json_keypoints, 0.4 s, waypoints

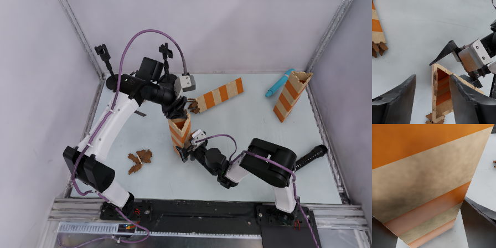R 272 80 94, 73 69 -4, 69 -73 1, 73. L 295 76 294, 17 -76 -63, -97 -23 2, 43. Camera -184 21 963, 53 6 -85, 4 -100 -4
{"right": {"points": [184.8, -2.0, 99.6, 239.9, 114.2, 94.1, 304.0, 46.5, 94.8]}, "left": {"points": [274.7, 166.8, 369.5, 264.7, 68.5, 294.5, 325.7, 83.0, 293.6]}}

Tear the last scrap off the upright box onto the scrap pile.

{"right": {"points": [185.0, -6.5, 93.0, 242.1, 107.1, 81.0, 302.0, 43.8, 83.1]}, "left": {"points": [273.6, 166.8, 369.5, 284.5, 73.4, 294.2, 303.9, 78.1, 293.9]}}
